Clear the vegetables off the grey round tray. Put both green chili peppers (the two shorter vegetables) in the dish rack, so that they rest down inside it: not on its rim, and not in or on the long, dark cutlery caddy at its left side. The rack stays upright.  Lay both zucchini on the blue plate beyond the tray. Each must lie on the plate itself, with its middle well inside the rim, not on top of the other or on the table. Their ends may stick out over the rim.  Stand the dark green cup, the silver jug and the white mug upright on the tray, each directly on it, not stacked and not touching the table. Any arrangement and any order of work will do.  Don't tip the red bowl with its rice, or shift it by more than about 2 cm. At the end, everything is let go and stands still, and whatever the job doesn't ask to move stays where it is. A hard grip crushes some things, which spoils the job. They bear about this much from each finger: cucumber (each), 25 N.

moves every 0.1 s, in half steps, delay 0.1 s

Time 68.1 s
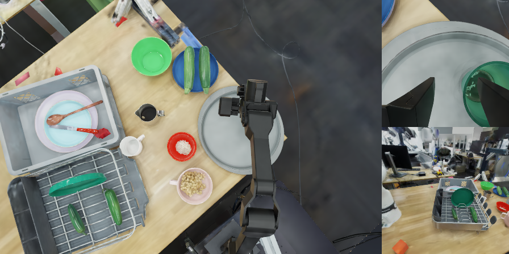C584 R538737300501592538600499500038

R247498503500396500500
R243498477502394501500
R254498452502398501500
R277498433504406502500
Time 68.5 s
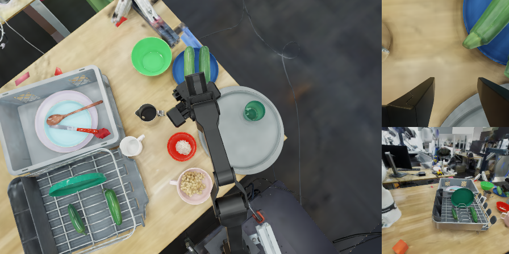C584 R482737297473593526569499573038

R314498427503420503500
R364500437503440503500
R422500459504464502500
R470502483502486501500
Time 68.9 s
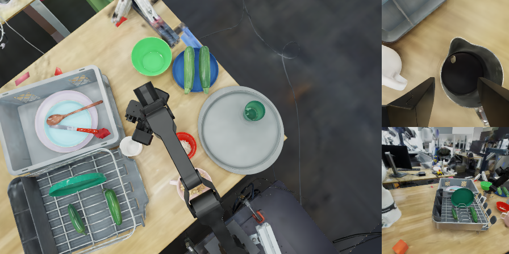C584 R454737286463592514533499594038

R496502498
hold
hold
hold
